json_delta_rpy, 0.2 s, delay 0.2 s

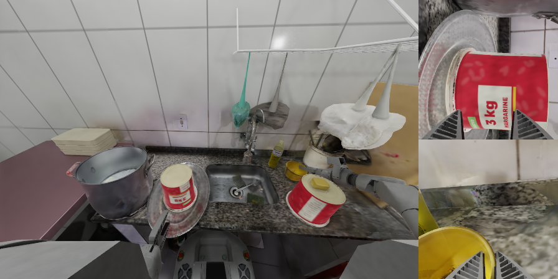R 437 -581 198, 82 19 -54, 11 -98 -17, 10. L 108 203 249, 95 -4 -30, 30 -2 95, 55. Base. Camera -110 26 774, 84 0 -54, 0 -100 -1

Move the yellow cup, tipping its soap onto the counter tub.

{"right": {"position": {"x": 1.2, "y": 0.4, "z": 0.6}, "rotation": {"roll": 0.0, "pitch": -0.1, "yaw": 0.0}, "grip": 0.00}, "left": {"grip": 0.47}}
